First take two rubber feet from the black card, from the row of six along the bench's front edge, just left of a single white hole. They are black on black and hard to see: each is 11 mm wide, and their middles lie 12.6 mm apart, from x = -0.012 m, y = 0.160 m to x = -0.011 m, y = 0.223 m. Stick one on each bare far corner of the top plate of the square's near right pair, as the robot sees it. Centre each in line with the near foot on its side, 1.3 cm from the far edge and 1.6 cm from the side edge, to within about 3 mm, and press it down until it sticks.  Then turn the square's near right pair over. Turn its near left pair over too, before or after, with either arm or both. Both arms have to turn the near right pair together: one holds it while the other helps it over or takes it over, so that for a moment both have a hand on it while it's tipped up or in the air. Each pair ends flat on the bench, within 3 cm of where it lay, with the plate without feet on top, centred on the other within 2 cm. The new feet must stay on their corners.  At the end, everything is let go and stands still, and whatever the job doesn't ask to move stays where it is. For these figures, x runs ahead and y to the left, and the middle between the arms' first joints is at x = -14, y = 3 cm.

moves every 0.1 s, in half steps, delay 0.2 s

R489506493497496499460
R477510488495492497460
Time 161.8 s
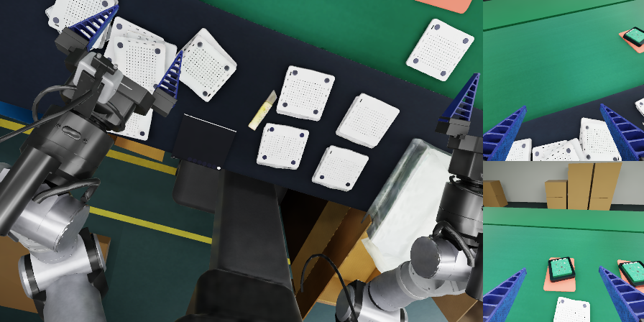C618 R601628218517527595598500482104e572623090 L467633234547560565581500442104e419616134

R456520474490484495460e543490462
R438526463487476491460e556486451
R415540449481468487464
R399546443477462486480
R395548438477460486494
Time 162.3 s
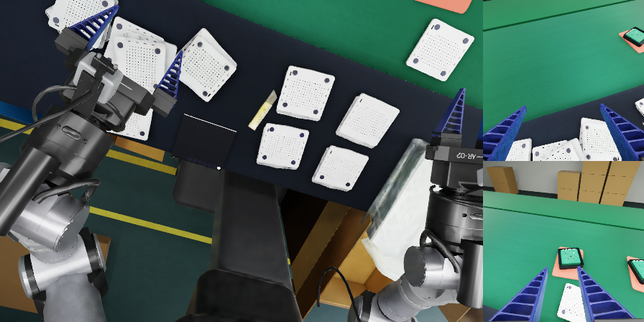C618 R585636209500539592600492504027e580621082 L467633234547560565581500442104e419616134

R395546438477462486500
R395548436477462488500
R393544439477460488500
R396548436477460486500
R393544439479460488500
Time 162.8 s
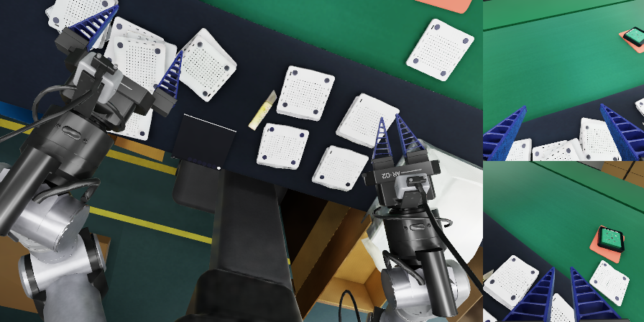C618 R557649192475559576590485541024e586618078 L467633234547560565581500442104e419616134

R395546438477460488500
R395544438477460486500
R395544438477460486500
R393544439477460488500
R396546440479462488500
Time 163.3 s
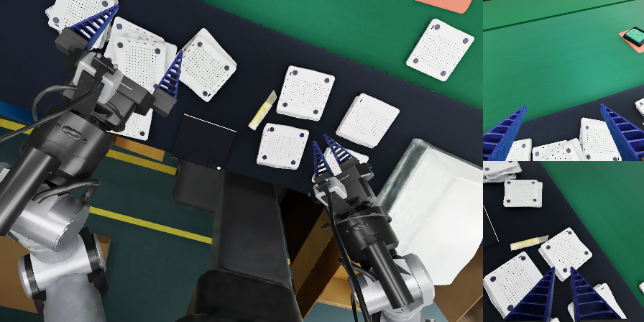C618 R530661175460577549567488573024e585619086 L467633234547560565581500442104e419616134

R395546438479464488500
R397544438482468489500
R397544438484470490500
R396542436487476491500
R396540436489482493500
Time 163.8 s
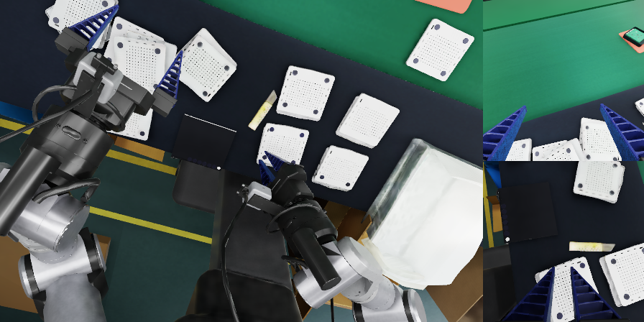C618 R503673159458588523542496591024e574622097 L467633234547560565581500442104e419616134

R411534442492488496500e460502525
R426530450495490497500e473498527
R455524470499492496500
R473518481
R491510492
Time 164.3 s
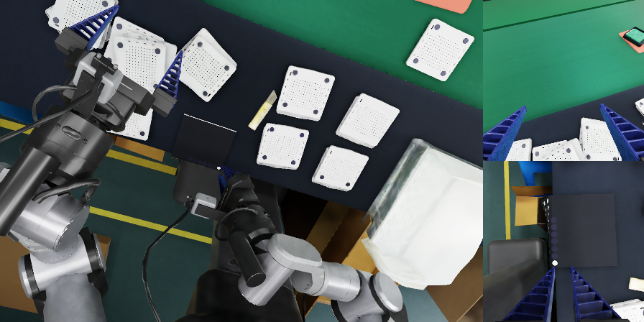C618 R485680147459590515533500594024e565623102 L467633234547560565581500442104e419616134

R494502495e505498509
Re507498510
hold
hold
hold
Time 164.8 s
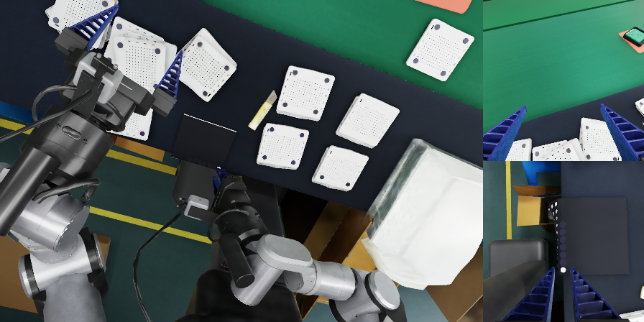C618 R483681146459590515533499594024e564623103 L467633234547560565581500442104e419616134

R501506502
R499512503
R499510503
R496510501e510494520
R494512502e512492526
R501510504
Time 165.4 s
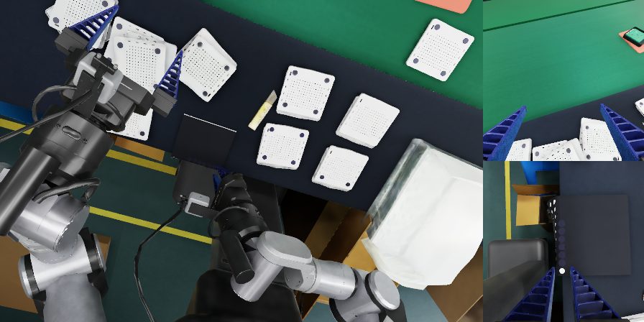C618 R483684146459590515534500594024e564623104 L467633234547560565581500442104e419616134

R501510502
R500514500
R500510500
R502506499e512494517
R500504500e513492521
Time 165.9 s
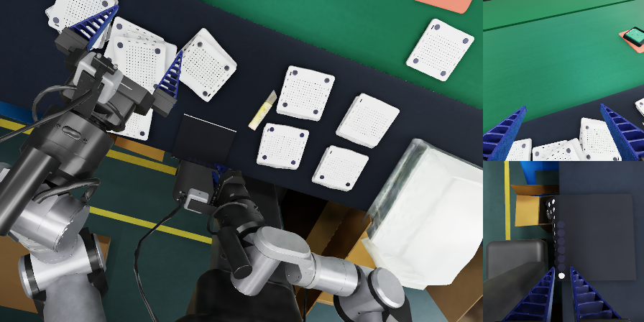C618 R483686146459590515534500594024e566622107 L467633234547560565581500442104e419616134

R503506501
R500504500
R500504500
R500504500
R500500500
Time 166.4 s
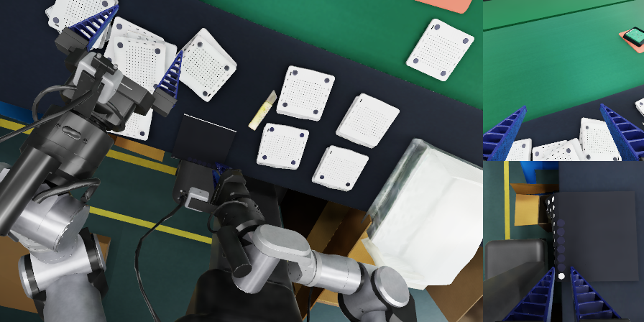C618 R483687147459590515533499594024e567621109 L467633234547560565581500442104e419616134

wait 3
R500502500
hold
R500502500500500500477
R500502500500500500477
R499502498500500500489
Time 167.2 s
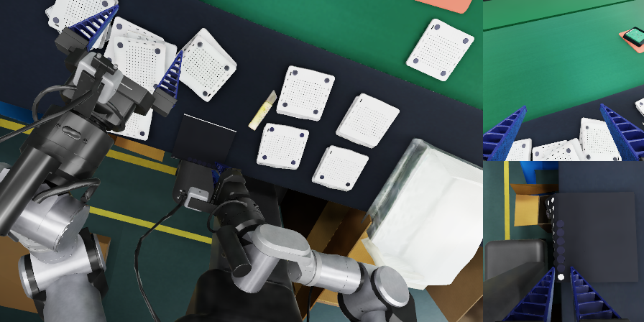C618 R483687147459590515533499594011e566621109 L467633234547560565581500442104e419616134

R500502500500500500492
R500502500500500500492
R502502499500500500492
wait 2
R498496501
R497490503
R497478503e505490524
R495466504e509488529
R518460509
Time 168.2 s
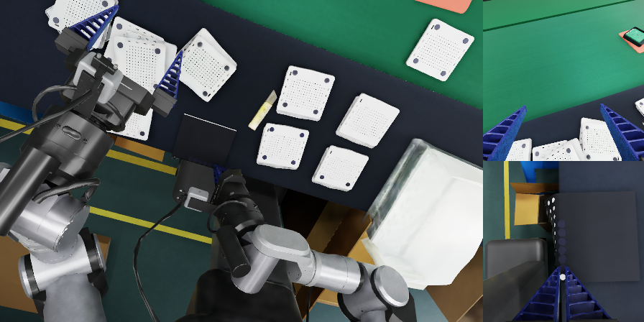C618 R482685147459590515534500594009e569620110 L467633234547560565581500442104e419616134

R536456510
R565466513
R583474512
R608486511
R618490510
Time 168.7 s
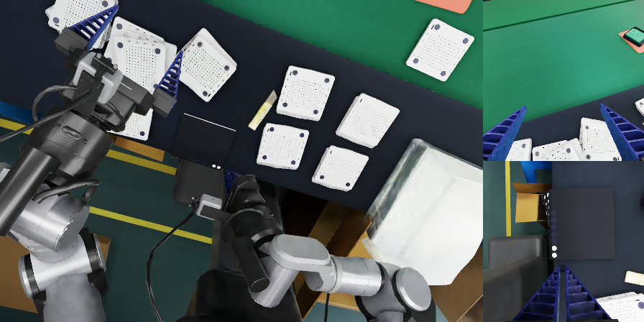C618 R499677149460590514533500594010e582615110 L467633234547560565581500442104e419616134

R626494509
R624492510
R626494509
R626494509
R628496509
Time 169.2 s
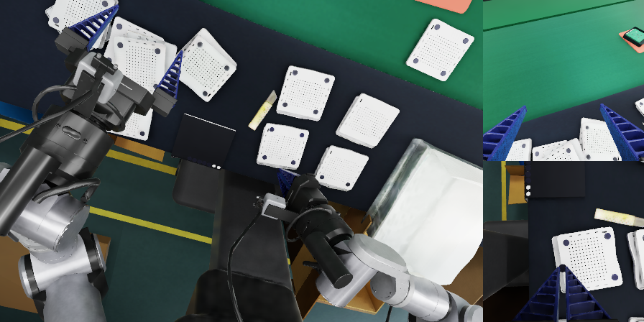C618 R528677150459590514533500595010e604604101 L467633234547560565581500442104e419616134

R629496510
R629498510
R627498511
R607510509
R586520507
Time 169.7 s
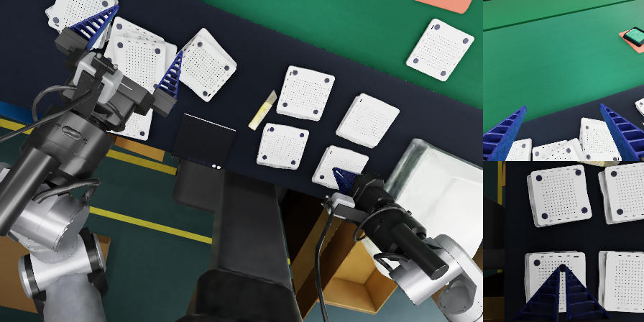C618 R561676151458590514532500595010e619587092 L467633234547560565581500442104e419616134

R551524501
R530522501
R509512501
R501504502
hold
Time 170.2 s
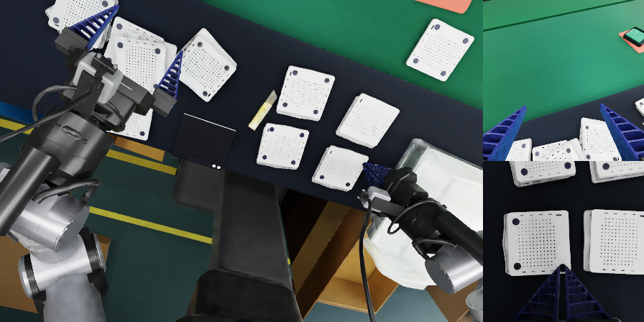C618 R574681152459590515533500594010e621583089 L467633234547560565581500442104e419616134

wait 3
R496502501
R496506501
R498510501
R501514502
R500514500
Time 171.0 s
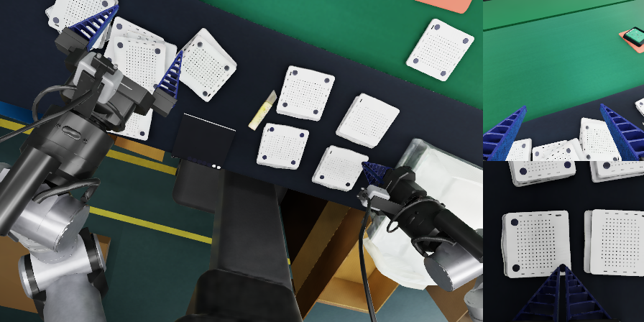C618 R573682152459590515533500594010e621584089 L467633234547560565581500442104e419616134

R502512499
R502506499e502494506
Re504492505
hold
hold
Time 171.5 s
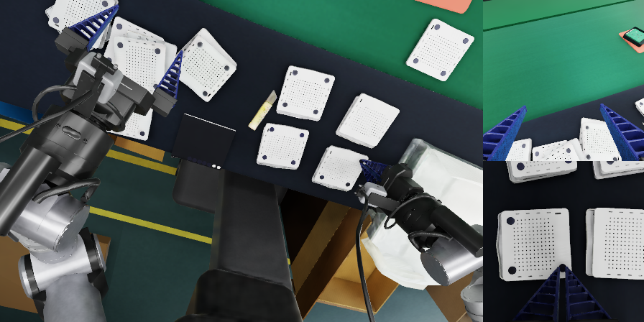C618 R573684152459590515533499594010e620585090 L467633234547560565581500442104e419616134

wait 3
R500502500
R500506500
R500506500
R498506501
R498506501
R498506501
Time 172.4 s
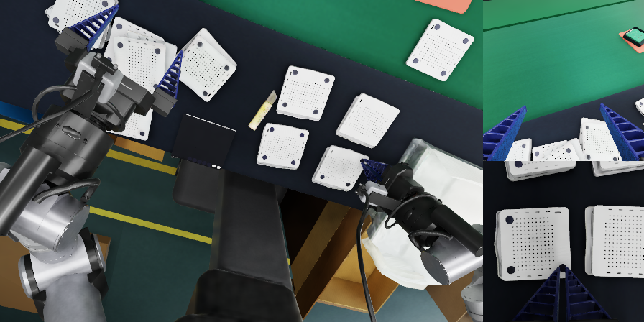C618 R574685153459590515534500594010e620584090 L467633234547560565581500442104e419616134

R500506500e503494510
R499508498e503492510
R500500500
hold
hold
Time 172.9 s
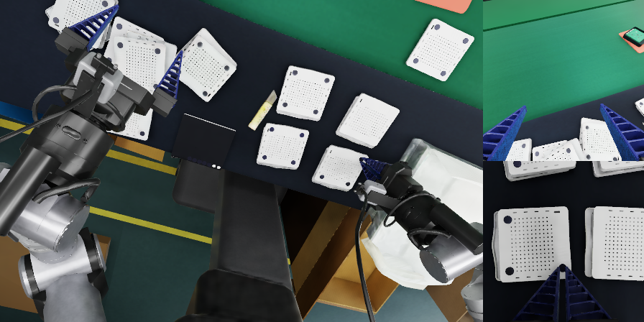C618 R573685153459590515533499594010e620584091 L467633234547560565581500442104e419616134

hold
hold
R499502498500500500514
R499502498500500500514
R499502498500500500510
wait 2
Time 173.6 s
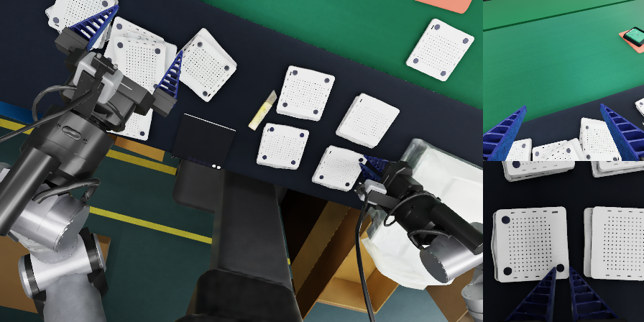C618 R573685153459590515533499594021e621583092 L467633234547560565581500442104e419616134

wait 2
R499500498
hold
R499490498
R500482500
R495460504
R490442507
R449454510
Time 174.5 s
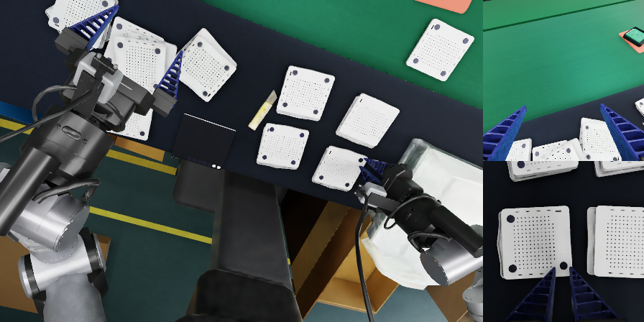C618 R573680152459590514534500594021e621583092 L467633234547560565581500442104e419616134

R409472509
R373486503
R365496504
R358498502
R361498503
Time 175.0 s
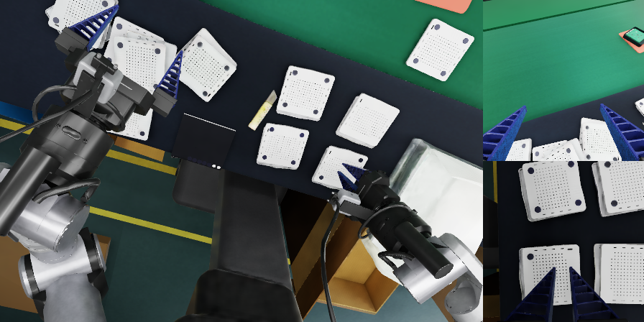C618 R547677152460590515534500594021e614591098 L467633234547560565581500442104e419616134

R361498503
R363500503
R364502500
R366504500
R367510495
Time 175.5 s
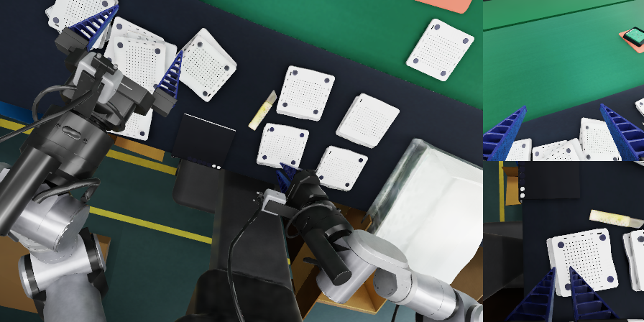C618 R515678152459590515534499594021e596607109 L467633234547560565581500442104e419616134

R372516491
R391522486
R409524482
R443522484
R469518487
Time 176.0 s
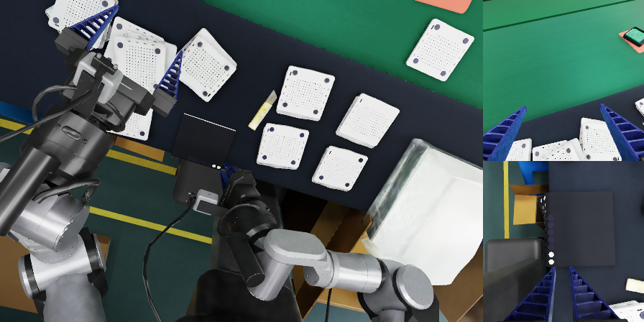C618 R483683148459590515533499594021e572617116 L467633234547560565581500442104e419616134

R490510495
R496502499
R499498504
R499498504
R499498504
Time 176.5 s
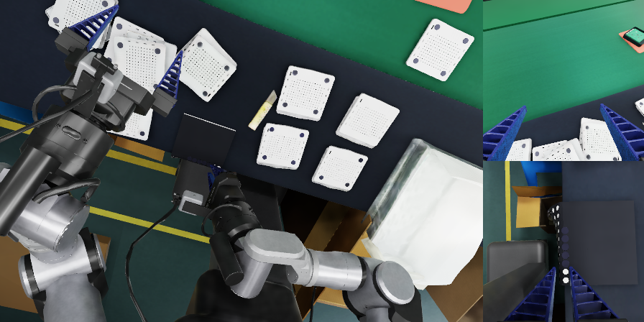C618 R480684147459590515533499594021e567619115 L467633234547560565581500442104e419616134

R499498504
R499498504
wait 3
R499506503
R497510505
R497510503
R498508501
R500508500e504494513
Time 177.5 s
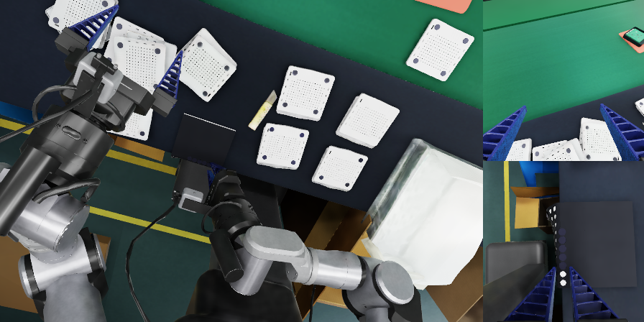C618 R480686148459590515534499594021e566618116 L467633234547560565581500442104e419616134

R499506498e507492515
R502506499
R501506497
R501506497
R501506497
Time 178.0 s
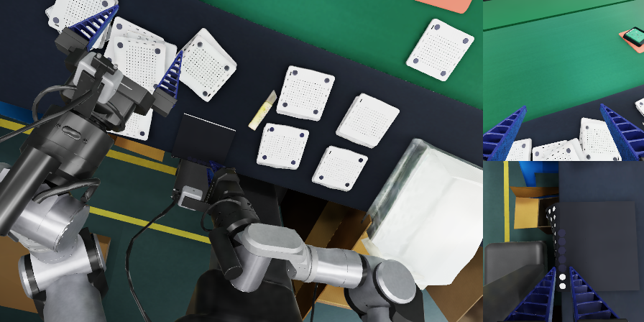C618 R479687148459590515533499594021e567618117 L467633234547560565581500442104e419616134

R501506497
R500500500
hold
hold
hold
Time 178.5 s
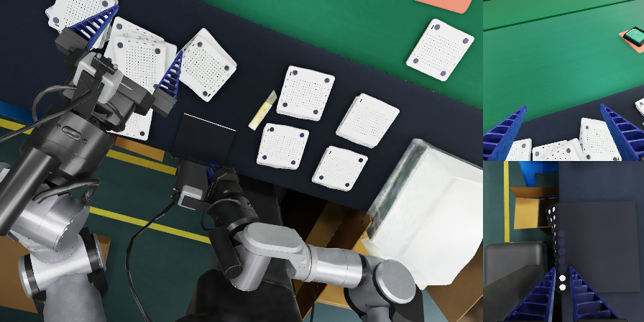C618 R479687148459590515533499594021e567618118 L467633234547560565581500442104e419616134

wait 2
R500502500
R500502500500500500479
R500502500500500500479
R501502497500500500491
R501502497500500500492
R501502497500500500492
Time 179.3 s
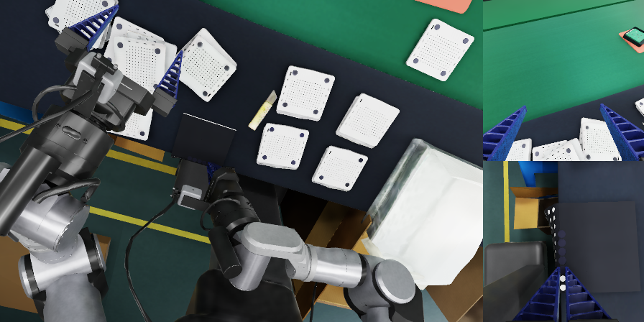C618 R479687148459590516533499594009e566617118 L467633234547560565581500442104e419616134

R501502497500500500492
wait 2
R498496501
R497490503
R497478503
R495466504e506488521
R513458507e524484524
R535456512
R564466518
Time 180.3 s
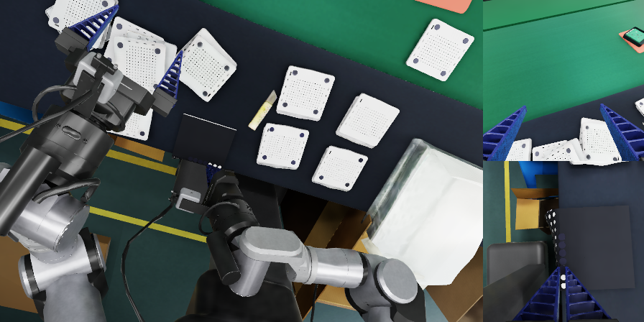C618 R482681149459590515533499594009e572615120 L467633234547560565581500442104e419616134

R581474519
R606486519
R615488519
R623492519
R621492519
